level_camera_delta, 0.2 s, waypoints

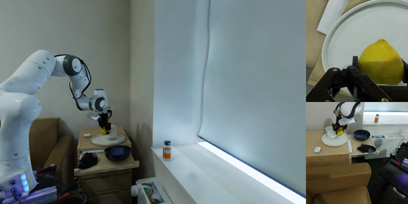R -372 424 1407, 4 98 21, -72 -12 69, 60. Camera 547, 0 13 99, 100 1 0

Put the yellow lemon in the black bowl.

R498491491500501500459
